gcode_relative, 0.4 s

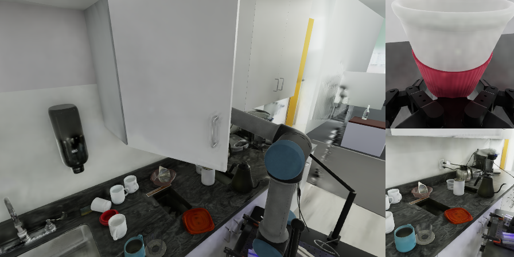R 629 170 554, 86 -15 -49, -17 -98 0, 85. Camera -241 757 852, 71 -60 -37, -65 -76 0

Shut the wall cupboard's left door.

G91 G1 X-19.6 Y3.3 Z2.1 A0.0 B0.0 C0.0 S85.0
